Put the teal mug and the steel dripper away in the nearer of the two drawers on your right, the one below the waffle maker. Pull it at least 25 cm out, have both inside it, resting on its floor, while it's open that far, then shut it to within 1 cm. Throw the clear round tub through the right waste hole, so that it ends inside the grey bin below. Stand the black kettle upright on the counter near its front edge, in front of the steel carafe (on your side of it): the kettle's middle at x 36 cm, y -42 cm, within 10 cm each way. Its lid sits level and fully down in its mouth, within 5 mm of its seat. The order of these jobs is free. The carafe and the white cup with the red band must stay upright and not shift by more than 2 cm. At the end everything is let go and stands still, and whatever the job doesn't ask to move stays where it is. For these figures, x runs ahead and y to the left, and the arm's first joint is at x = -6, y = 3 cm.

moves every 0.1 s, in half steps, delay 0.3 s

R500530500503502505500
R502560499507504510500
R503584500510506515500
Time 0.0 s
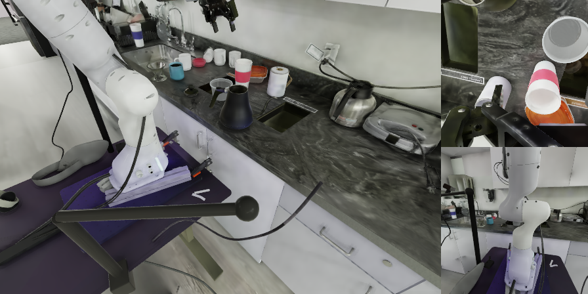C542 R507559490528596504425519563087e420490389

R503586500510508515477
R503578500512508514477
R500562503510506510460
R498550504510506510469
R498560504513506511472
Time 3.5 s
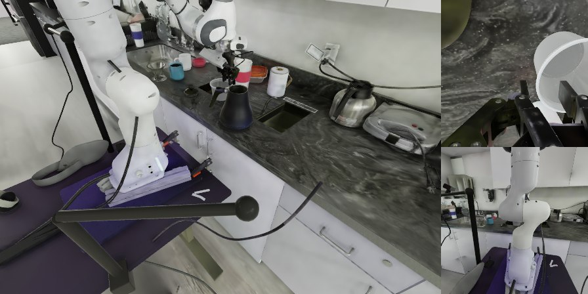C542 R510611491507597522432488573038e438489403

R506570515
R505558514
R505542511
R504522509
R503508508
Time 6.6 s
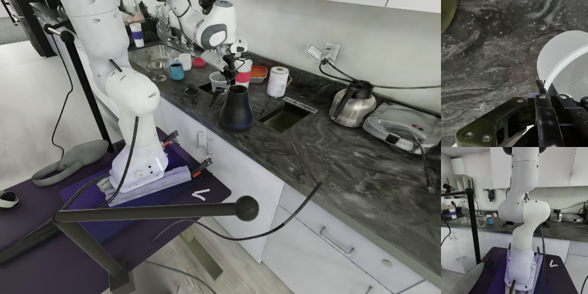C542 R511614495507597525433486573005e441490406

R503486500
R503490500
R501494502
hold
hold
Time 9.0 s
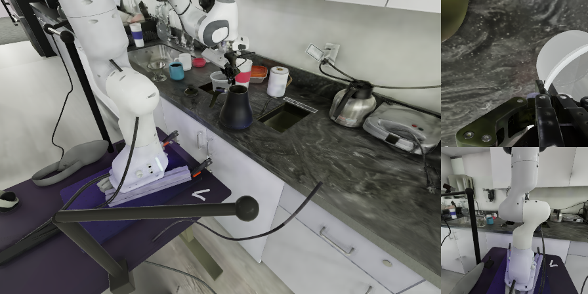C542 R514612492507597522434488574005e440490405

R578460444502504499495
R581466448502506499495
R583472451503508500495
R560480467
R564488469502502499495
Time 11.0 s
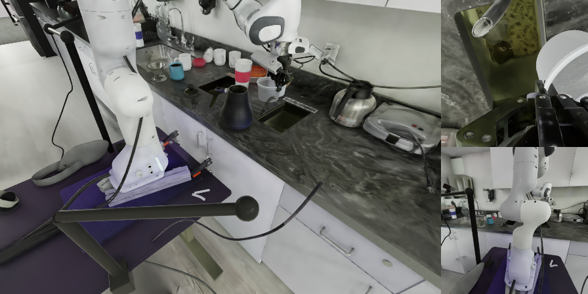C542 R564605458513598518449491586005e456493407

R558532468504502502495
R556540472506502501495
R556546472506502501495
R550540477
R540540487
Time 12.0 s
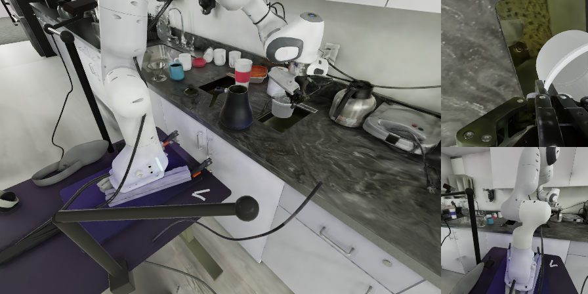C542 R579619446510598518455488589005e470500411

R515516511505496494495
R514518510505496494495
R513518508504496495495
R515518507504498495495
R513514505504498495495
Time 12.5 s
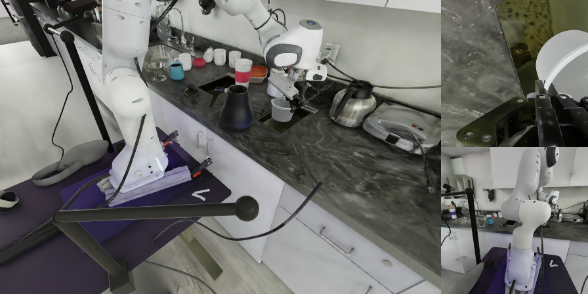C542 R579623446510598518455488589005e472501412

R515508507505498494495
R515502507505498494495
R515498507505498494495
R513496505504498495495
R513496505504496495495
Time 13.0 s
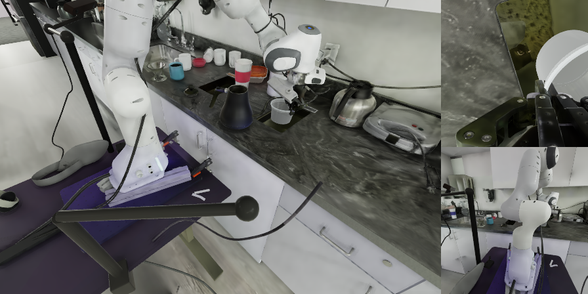C542 R579626446510598518455488589005e474503413

R511498505504498495495
R508500501
R506502501
R500502500
hold
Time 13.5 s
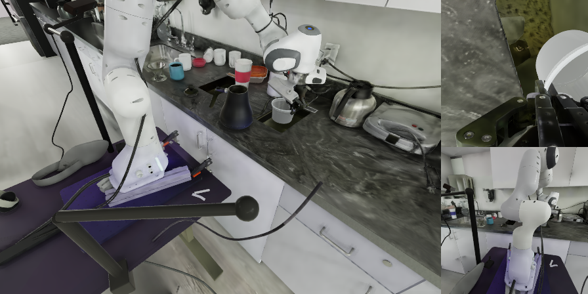C542 R580626447512597520454488588005e474503413

hold
hold
R499498498500500500520
R499496498500500500520
R497482495500500500533
R494466492500500500524
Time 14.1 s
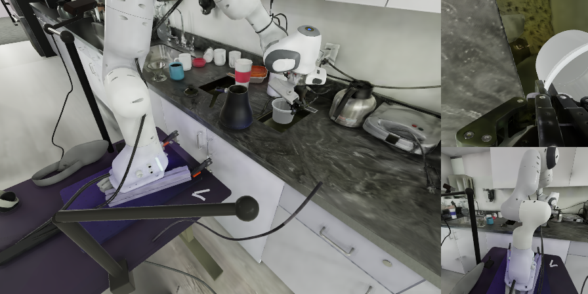C542 R581626447513597520454488588005e474503413

R476428505498498501516
R456392517498496501507
R434392535498496504500
R419406548496498505500
R407430551495498506500
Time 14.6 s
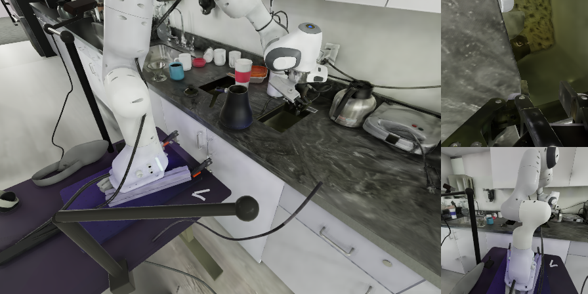C542 R582623447514597521453488588038e473502412

R415460536493500507500
R414474534492500506500
R411478534492502506500
R405478538492502506500
R416478530492502506500
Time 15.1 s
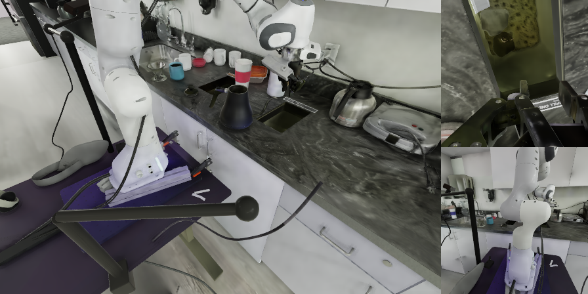C542 R573608458513597522450487586038e463496410

R410482529492502506505
R406486527492502506505
R399490530490504507505
R410492522492504506500
R406496520490504507500
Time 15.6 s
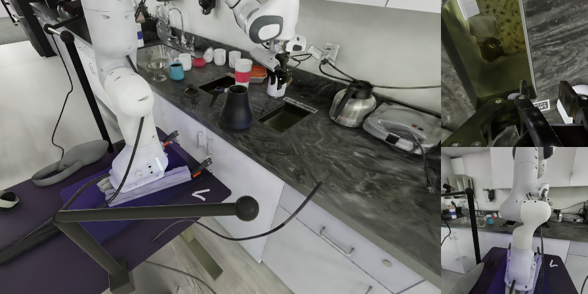C542 R562605468511597521449488585040e457494409

R404500517489504505500
R396504520489504505500
R410504512489504505500
R409506513489506505506
R408508512489506505506
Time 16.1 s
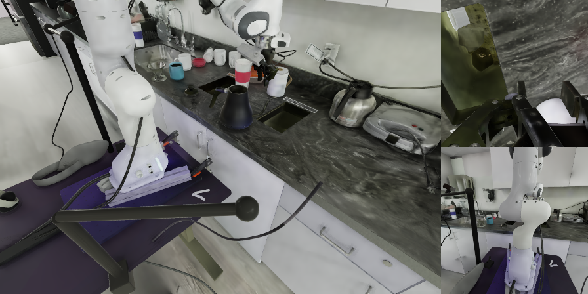C542 R548605477508598519449488585043e452492408

R400512515488506504500
R414508507488506504500
R413510508488506504505
R411512509488506504505
R405514511488506504500
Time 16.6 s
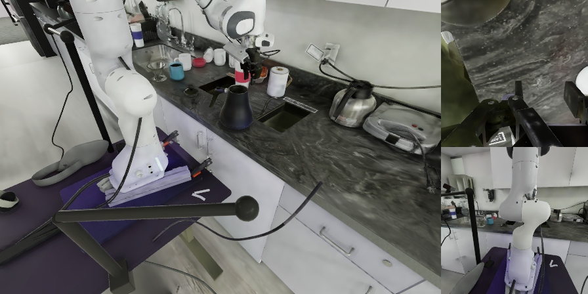C542 R534608484505599515450489586049e448491408

R417510505487504502500
R416508506487504502500
R415506509487504502500
R406506513486504500500
R420504505487504499500
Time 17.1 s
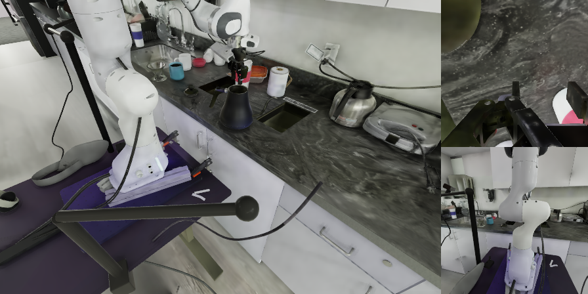C542 R520611491503599512451491586054e445491409

R417504505487504499500
R416502503487504499500
R410502505487504499500
R424500500489504498500
R421500499489506498500
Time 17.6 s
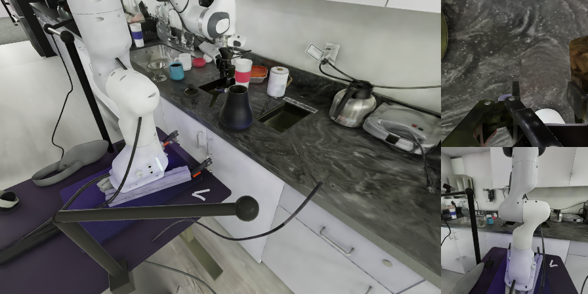C542 R506613498501600508450493587054e443491410

R418502499489506498500
R411504502489506498500
R426502496490506497500
R426504499490506497500
R426506499490506497500
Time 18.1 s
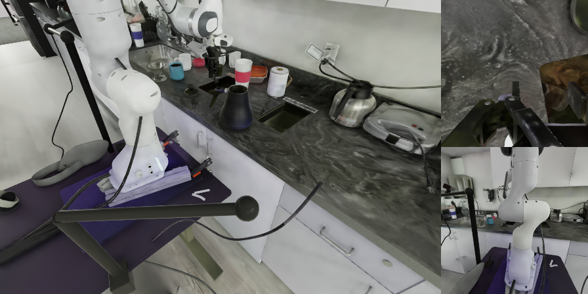C542 R491615504499600506451495587054e441491411

R421508502490506497500
R431508500490506497500
R440512498490506497500
R450516496490506497500
R459518495490504497500
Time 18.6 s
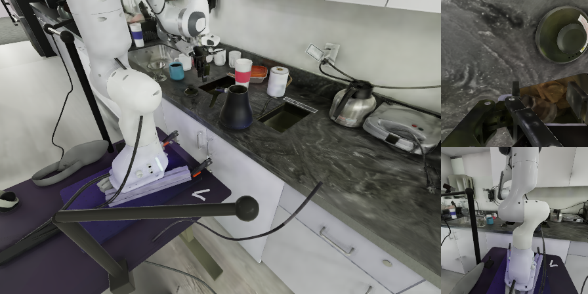C542 R476616510498600505451495587054e438491412

R467520494492504496500
R472518495492504496500
R478514496494504495500
R483512497494504495500
R486510498494504495500
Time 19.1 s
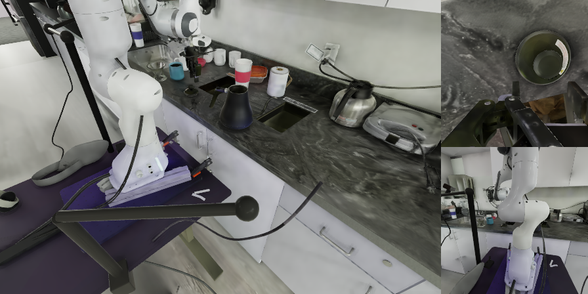C542 R467618512497600503452496588054e438491414

R487510499495504493500
R486510500495504493500
R488510501497504495500
R494508499497504495500
R500506497497504495500
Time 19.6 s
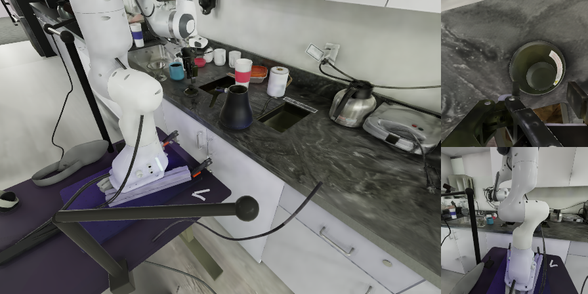C542 R463619513497600502452497588054e437491415

R502504496497504495500
R503504498497504495500
R503502498497504495500
R502502496497504495500
R502502496
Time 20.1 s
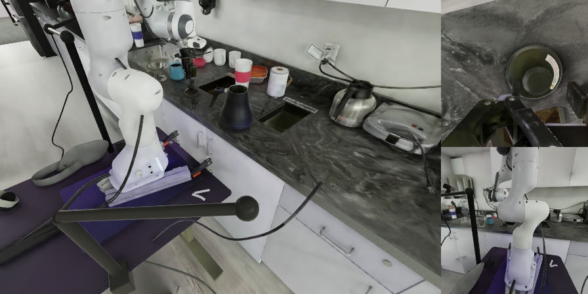C542 R461620513497600501452498588054e438491415

R502500496
R503500498
R503500498
R503500498
hold
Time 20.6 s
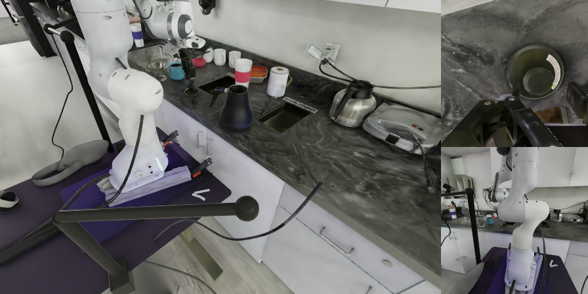C542 R461621513500600500454500589054e438492416

hold
hold
hold
hold
hold
R500520500
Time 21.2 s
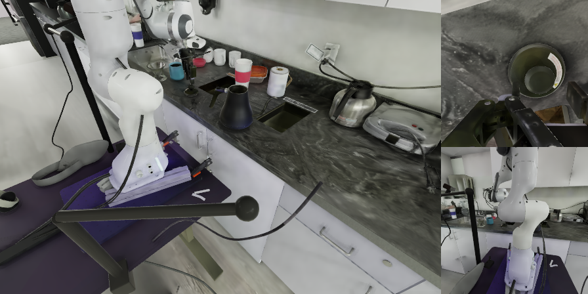C542 R462621513500600500454500589054e438492416

R500540503
R501552504
R500556507
R501548509
R500538507
R500522507
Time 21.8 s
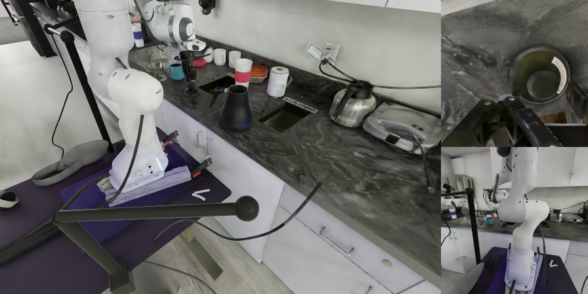C542 R462625512500600498453501588054e439492418

R500512507
R500504507
R502502506
R502500506504502499460
R502500506504502499460
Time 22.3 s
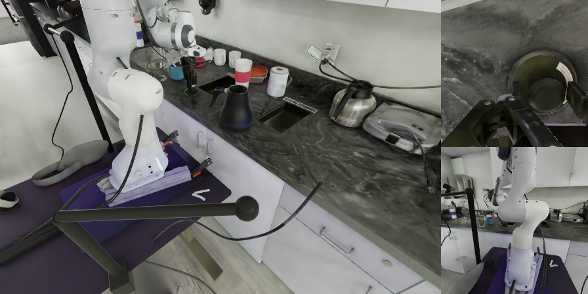C542 R462630512499600497453502588054e442494422

R501502504504500499460
R498502501504500499460
R499504498502500499461
R498502494500500500461
R498502494500500500461
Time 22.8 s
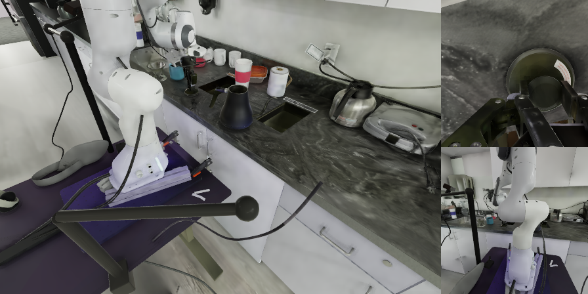C542 R462630514500600499454500589039e442494422

R498502494
R498502494
R498502494
R498502494
R498488494
R498474494
R498446494
R498420494
R497424492
R494438492
R490458493
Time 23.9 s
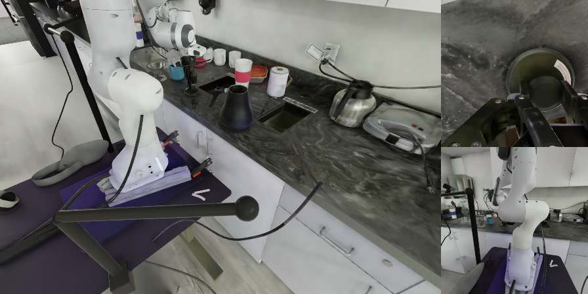C542 R463629514500600500454500589038e441494422

R488474494
R488482494496498505490
R488484494496498505490
R492484496
R494484499
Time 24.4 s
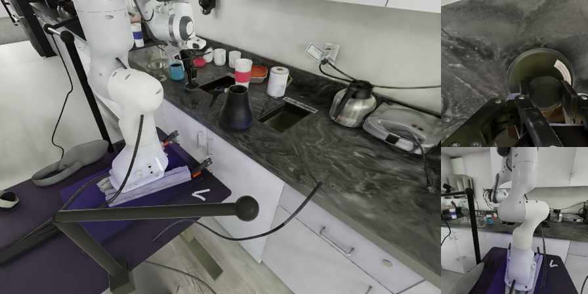C542 R463622514502600501454500589038e438492417

R497490500
R498496501
hold
R503504500
R503504500
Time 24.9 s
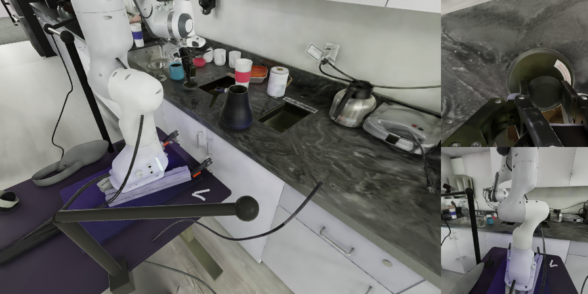C542 R462620513500600500453500589038e438492416

R503504500
R503504500
R503504500
R503504500
R501504502
hold
R500504503
hold
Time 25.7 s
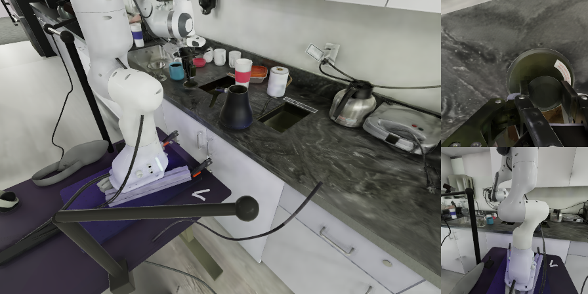C542 R462620513500600500453500588038e438492416

hold
hold
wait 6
R525468480500510500490
R548436461500518500490
R576412434500530500490
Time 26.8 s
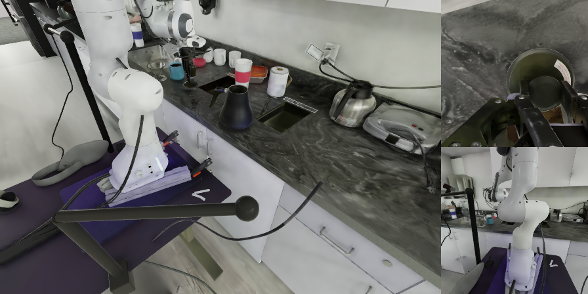C542 R462620513500600499453500588038e438492416

R591396414502538499490
R583402409502536499490
R568418413502532499490
R554434417501530502490
R531458434501522502490
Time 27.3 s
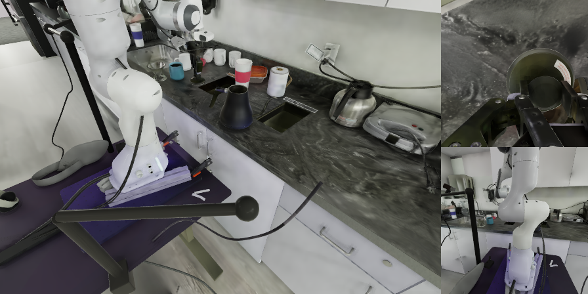C542 R474610507500600499466501594038e436490410

R533460435501524502490
R534460434501524502490
R542454428500528503490
R533460440501524502490
R534458437501526502490
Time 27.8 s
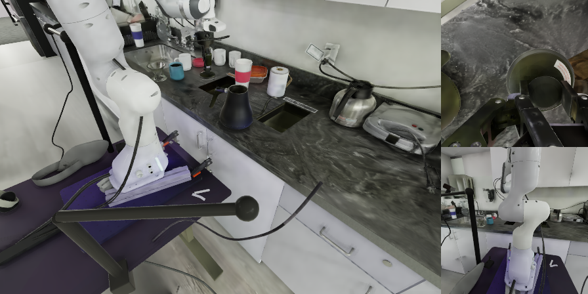C542 R487600497500600500480500598038e431489400

R535456436501526502490
R541454429501528502490
R532460441501524502490
R535460439500524500490
R537460435500524500490
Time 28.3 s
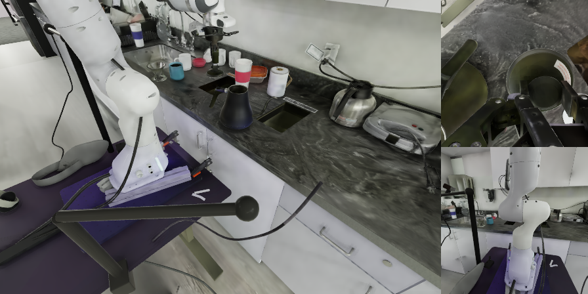C542 R496593487500600500493500600038e429489396

R545458429498526501490
R537464437498522501490
R539470433497524500490
R542476428497524500490
R548478422497524500490
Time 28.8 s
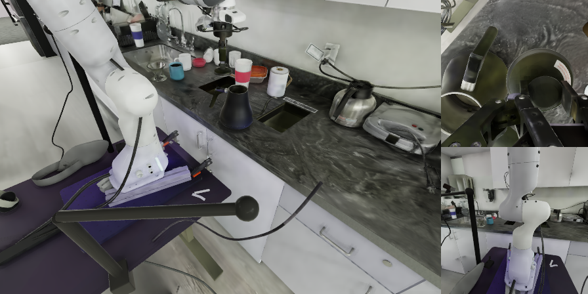C542 R505587477499600501505499600038e426489392

R539482431497522500490
R535486436496520498490
R527490444496516498490
R523492449496516498490
R518494453497514500490
